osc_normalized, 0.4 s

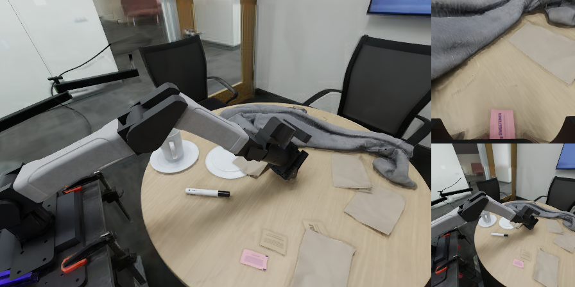R 651 -94 12, 78 -3 -62, -4 -100 0, 48. Camera 239 -413 535, 35 70 -62, 86 -50 -8

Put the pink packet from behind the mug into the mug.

[0.003, 0.002, 0.003, -0.006, -0.001, -0.003, -0.06]
